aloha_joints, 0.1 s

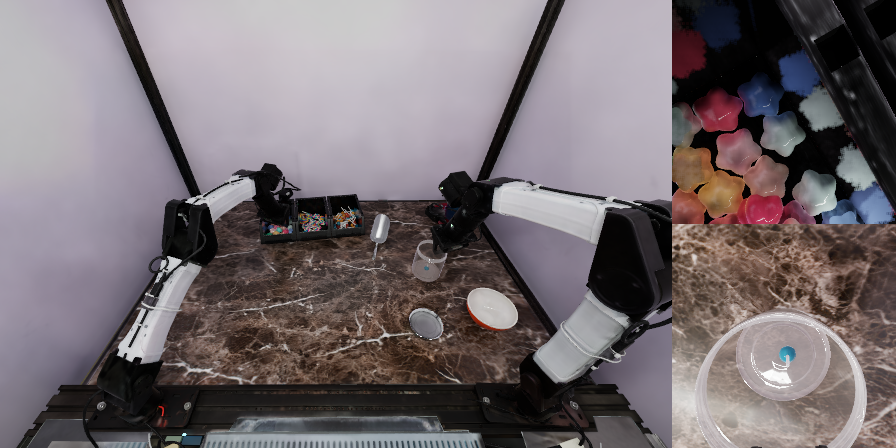R joints 21 93 74 -53 0 0, 343 -291 122, 28 9 -96, 29 -96 0, 24. L joints -19 150 141 -59 5 1, 556 194 42, 32 -21 -92, -38 -92 7, 31. Camera -173 2 651, 76 0 -64, 0 -100 0
[-0.338, 2.614, 2.468, -1.034, 0.081, 0.025, 0.32, 0.365, 1.627, 1.288, -0.926, 0.006, 0.005, 0.26]

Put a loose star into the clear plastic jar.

[-0.336, 2.637, 2.479, -1.051, 0.081, 0.027, 0.32, 0.364, 1.597, 1.284, -0.890, 0.005, -0.004, 0.72]
